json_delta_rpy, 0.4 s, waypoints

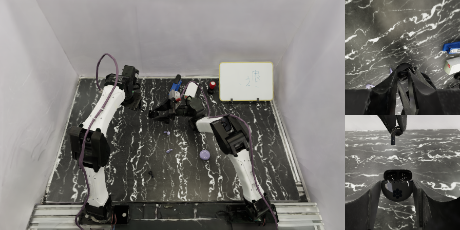R 437 102 110, 0 99 11, 100 0 0, 49. L 439 188 166, 34 10 -94, 89 -37 28, 16. Camera -123 31 975, 53 -1 -84, -1 -100 0

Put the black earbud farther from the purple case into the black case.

{"right": {"position": {"x": 0.0, "y": 0.0, "z": -0.2}, "grip": 0.42}, "left": {"position": {"x": 7.1, "y": -13.2, "z": 8.5}, "rotation": {"roll": -3.9, "pitch": -5.0, "yaw": 3.1}, "grip": 0.12}}
